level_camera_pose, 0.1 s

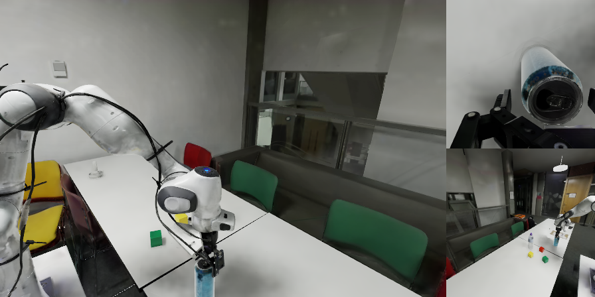R -40 602 594, -1 100 0, -67 -1 74, 88. Camera 751, 1 31 95, 100 -3 0
R490651399499600500433499574088

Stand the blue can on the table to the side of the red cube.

R489654398500600500432499574088
